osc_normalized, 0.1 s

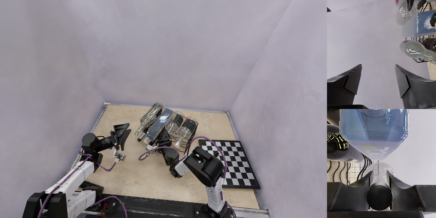R 385 -20 152, 91 41 2, -3 2 100, 29. L 308 181 279, 48 -88 3, 18 7 -98, 72. Camera -94 -27 873, 70 3 -72, 8 -100 3

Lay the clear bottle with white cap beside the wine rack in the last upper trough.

[0.006, -0.002, -0.008, 0.003, 0.002, -0.030, 1.00, 0.000, 0.000, 0.000, 0.000, 0.000, 0.000, -0.65]
